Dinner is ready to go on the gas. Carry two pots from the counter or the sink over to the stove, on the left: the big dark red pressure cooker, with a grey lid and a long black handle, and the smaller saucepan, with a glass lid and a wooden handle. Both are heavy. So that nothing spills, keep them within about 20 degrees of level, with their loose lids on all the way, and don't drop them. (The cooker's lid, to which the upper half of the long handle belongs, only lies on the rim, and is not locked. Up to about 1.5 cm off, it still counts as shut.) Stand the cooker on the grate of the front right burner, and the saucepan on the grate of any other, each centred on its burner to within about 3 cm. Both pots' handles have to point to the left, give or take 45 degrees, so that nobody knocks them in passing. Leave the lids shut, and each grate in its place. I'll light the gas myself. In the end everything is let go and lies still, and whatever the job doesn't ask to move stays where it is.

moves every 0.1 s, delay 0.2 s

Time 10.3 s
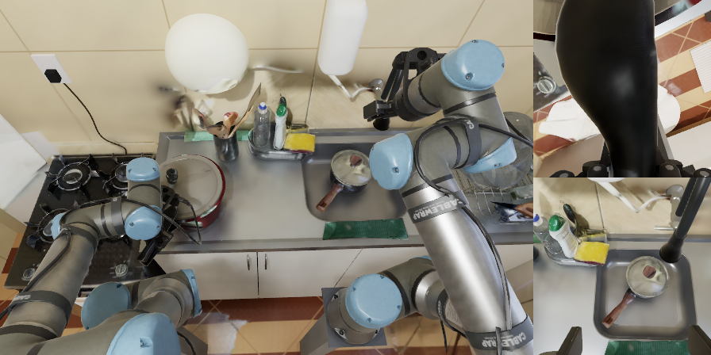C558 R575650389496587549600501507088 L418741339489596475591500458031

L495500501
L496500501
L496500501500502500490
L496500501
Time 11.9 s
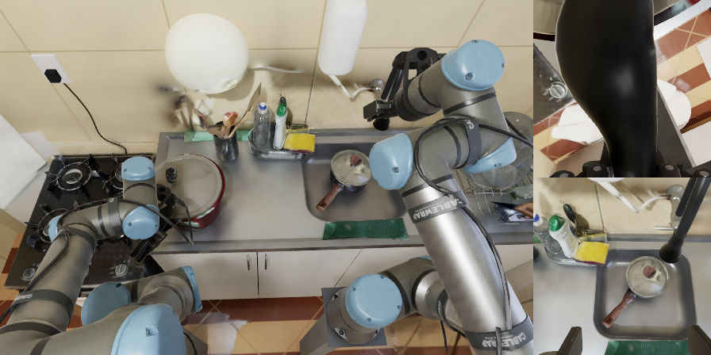C558 R575650389496587549600501507088 L414741340487596477587500451031

hold
hold
hold
L503500499500500500540
L507499498500500500540
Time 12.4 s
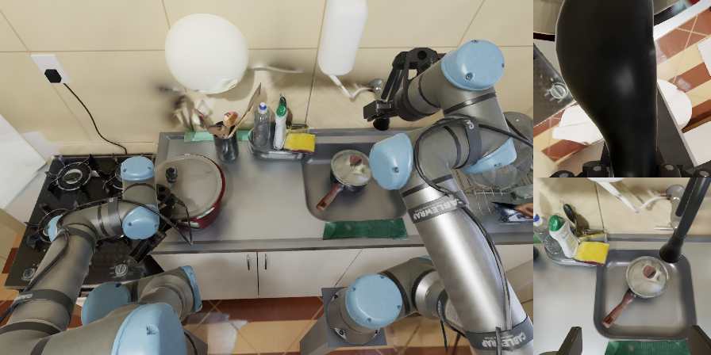C558 R575650389496587549600501507088 L413741341487596477587500451031

L507498499500500500540
L504496500500500500540
L501491504500499498537
L502487506500499497526
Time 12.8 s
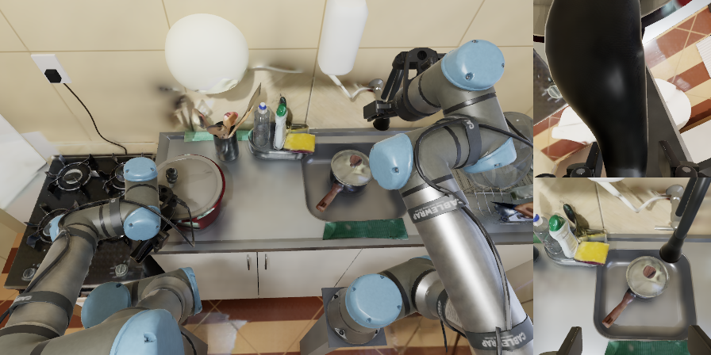C558 R575650389496587549600501507088 L415741340486596476587500451056

L503477513500497493514
L505470518501496490500
L502470518501493484500
L500476513501491481500
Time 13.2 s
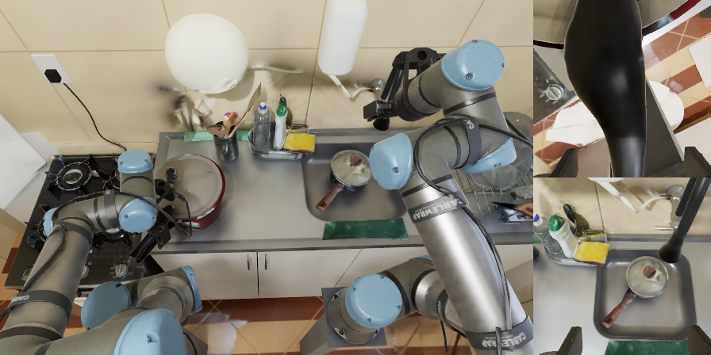C558 R575650389496587549600501507088 L416735343492597476588495453087

L493486507501489476500
L490492504501488473500
L487499501501487471500
L488500501501486471500
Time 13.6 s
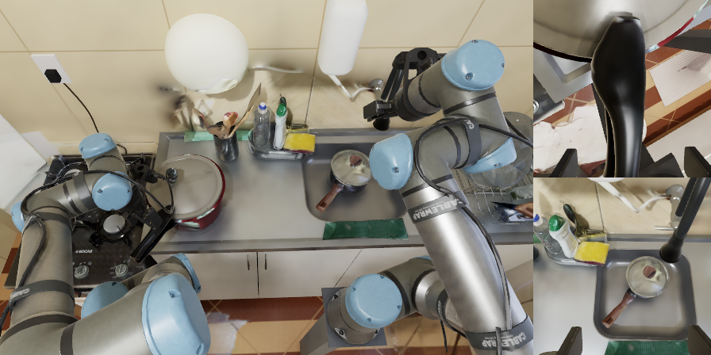C558 R575650389496587549600501507088 L415727347520595477589472463087

L490503501501486471500
L492504502501487471500
L495508502501487471500
L497509503501487471500
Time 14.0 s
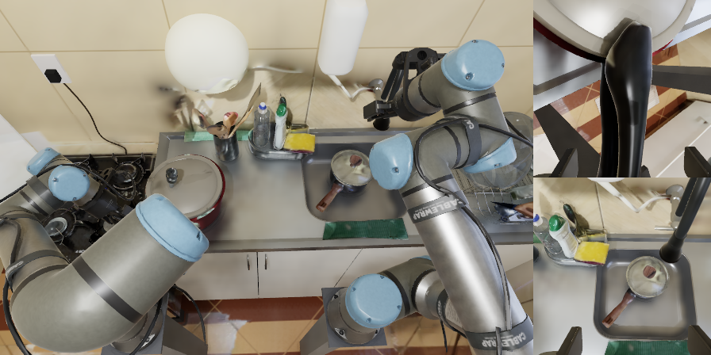C558 R575650389496587549600501507088 L411728347557581483577441478087

L499512504501486471500
L501513504501487471500
L501511504501490478500
L502507503501493484500
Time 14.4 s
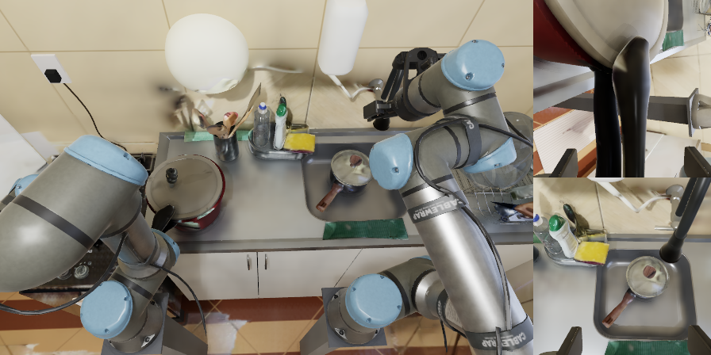C558 R575650389496587549600501507088 L410731348584554496553416489087

L501503502500496493500
L501501500500498496500
hold
hold
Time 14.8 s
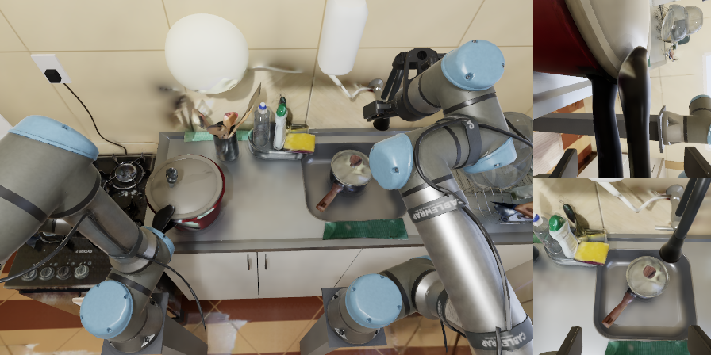C558 R575650389496587549600501507088 L411734349593538503538408492087

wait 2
L504502500500501500500
L508505500500502500500
L518509499500504501500
L524512499500505501500
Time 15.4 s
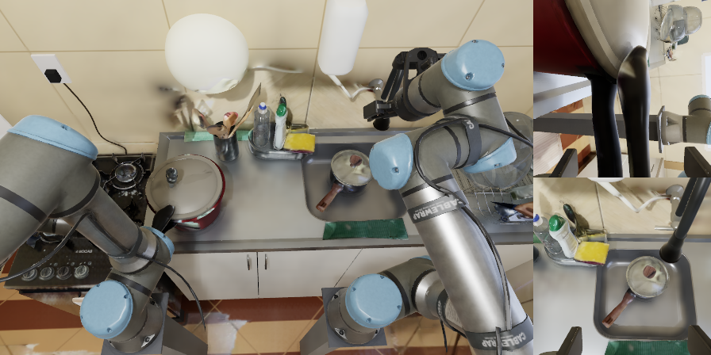C558 R575650389496587549600501507088 L411734349593537503537408492087

L529514499500507501500
L528514499500507500500
L523509499503506496500
L516503500507504492500
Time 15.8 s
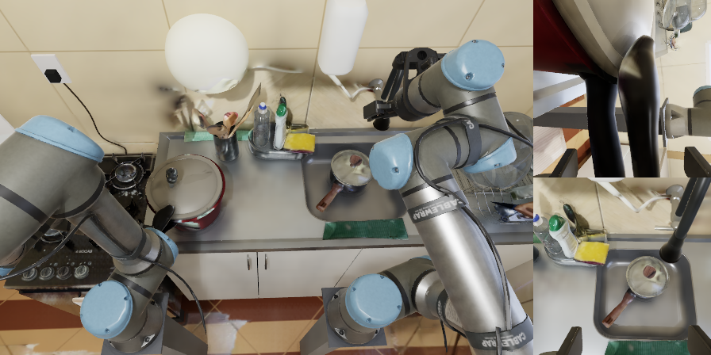C558 R575650389496587549600501507088 L420738348592538496538408489087

L509497501512504487500
L507493501513504484500
L505492502514504483500
L505492502514503484500
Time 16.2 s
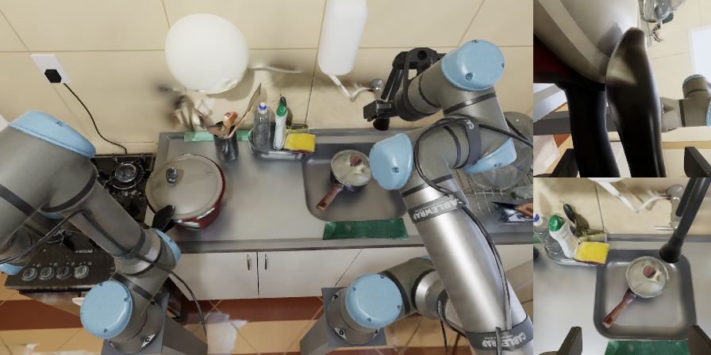C558 R575650389496587549600501507088 L426739348596528493526406479087

L504494502511502487500
L503495501508502490500
L501497501504501495460
L500498501502500498460
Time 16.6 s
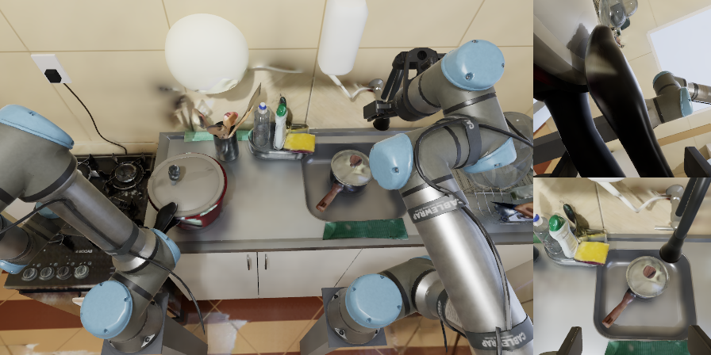C558 R575650389496587549600501507088 L428737348599510493506407464087

L500499501500500500460
L500499500500500500460
L500499500500500500460
L500499500500500500460
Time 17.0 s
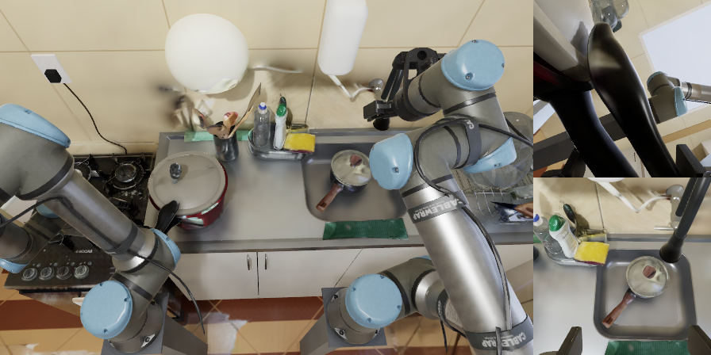C558 R575650389496587549600501507088 L428736348599507492504408462077

hold
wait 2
L500495500
L500490500
L498482500
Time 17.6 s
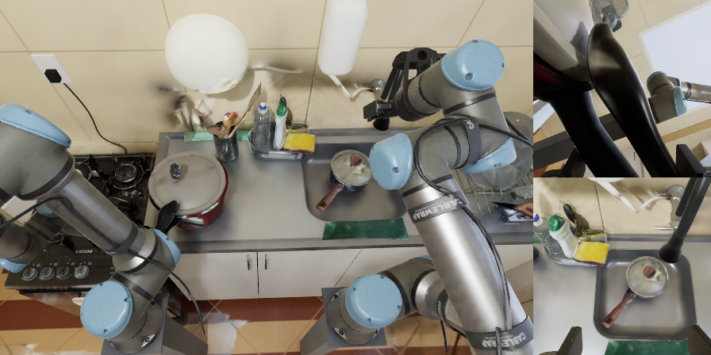C558 R575650389496587549600501507088 L428736348599507492503408462077

L496478500
L494481499
L494487499
L496495500
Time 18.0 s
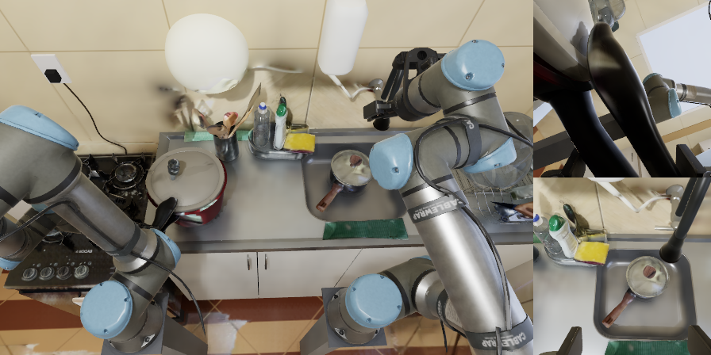C558 R575650389496587549600501507088 L427729348599507492503408462077

L498498500
hold
hold
L495500501
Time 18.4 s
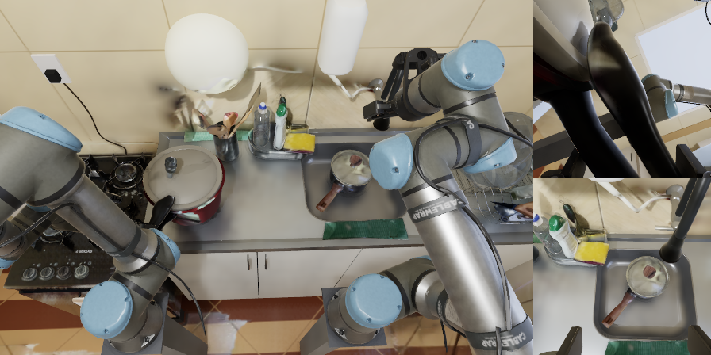C558 R575650389496587549600501507088 L426727348599507492503408462077

L489501502501502500490
L474501503501505500490
L464502503501508499490
L448502505500510499490
L440502506500512499490
L432502508501513500490
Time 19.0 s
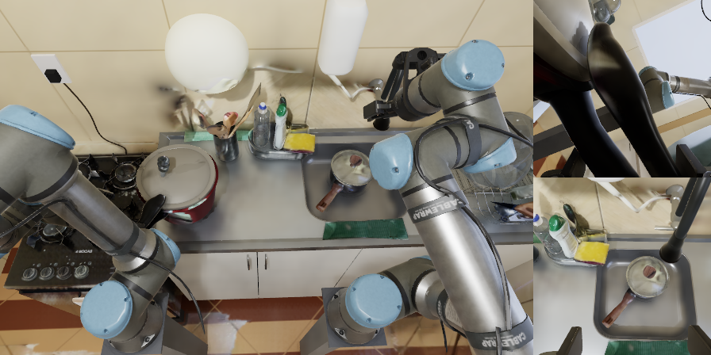C558 R575650389496587549600501507088 L416728349599507485501408461077

L432502507501514500490
L431503507501514500490
L432503507500514500490
L431503508501513499490
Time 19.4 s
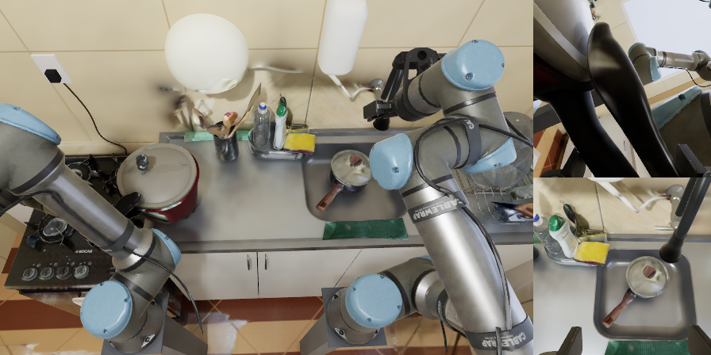C558 R575650389496587549600501507088 L391728353595507469494408460077

L431503507501513499490
L431503507501514499490
L431503507500514500490
L432502508500514499490
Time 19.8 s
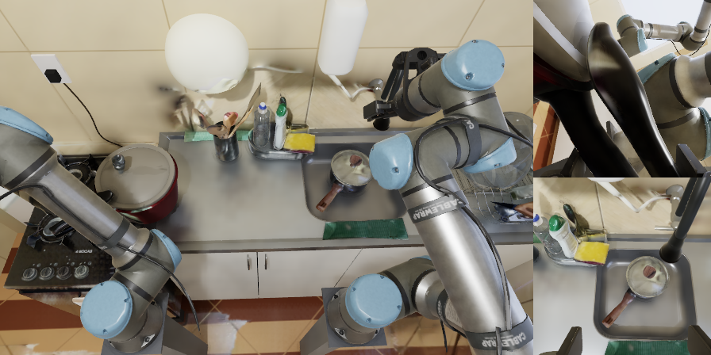C558 R575650389496587549600501507088 L366729356588507454487409461077

L431502507501513499490
L432502507501514499490
L431503507501514500490
L437506507500513500490
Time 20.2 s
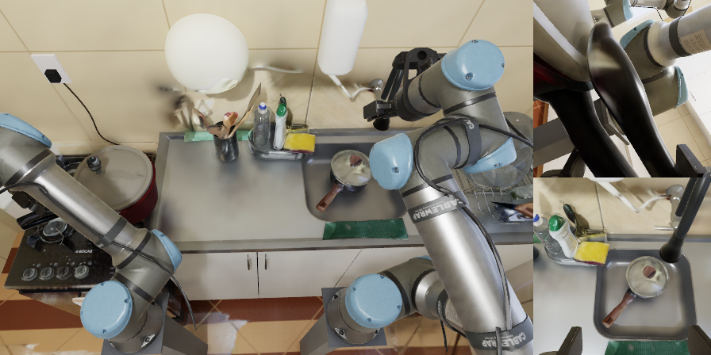C558 R575650389496587549600501507088 L340730359579507439480409463077

L442509506500511499490
L455519505500508499490
L464527503500507499490
L478540501500504500490
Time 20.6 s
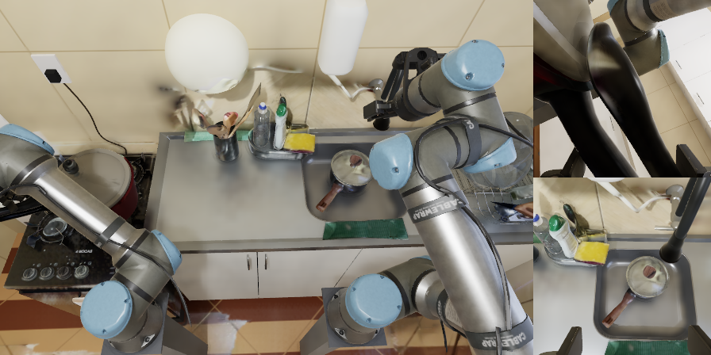C558 R575650389496587549600501507088 L318733362569508428474410466077

L484547500
L491549500
L493546500
L497532500
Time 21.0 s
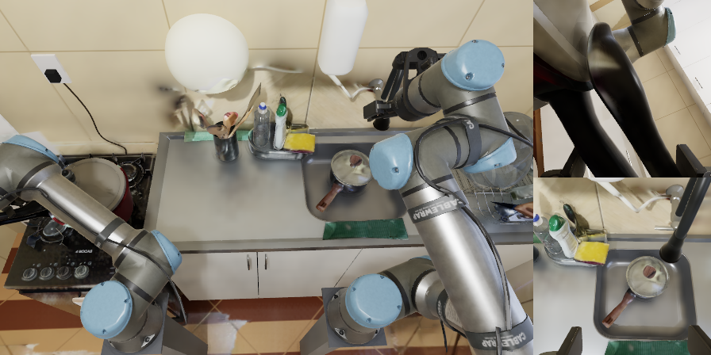C558 R575650389496587549600501507088 L309747363565508424473410467077

L498522500
L499509499
L499505499
hold
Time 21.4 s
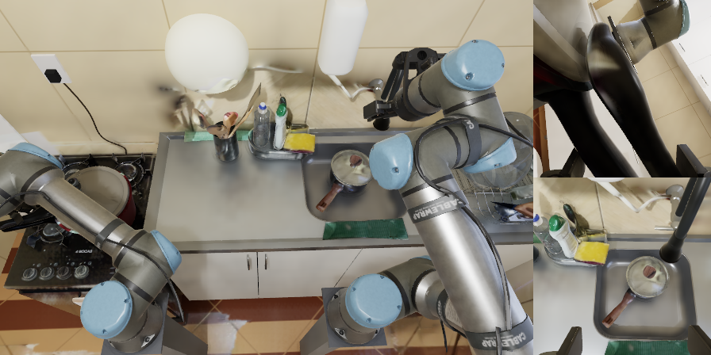C558 R575650389496587549600501507088 L308758363565508424473410467077

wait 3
L500503500
L499506500
L499511499501500499490
L499514499
L500513499
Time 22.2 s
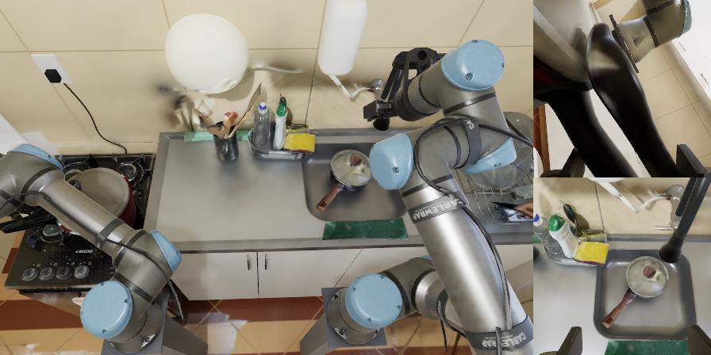C558 R575650389496587549600501507088 L308761363565508424472410467077

L500511500
L500505500
L500502500
hold
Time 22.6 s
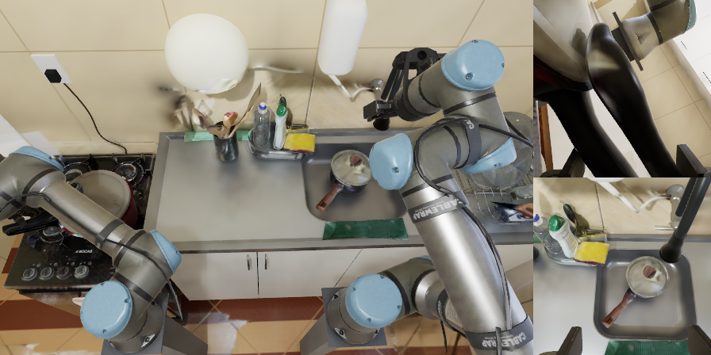C558 R575650389496587549600501507088 L308765363565508425472410466077

hold
L500501500500500500514
L500501500500500500510
L500501500499500503510
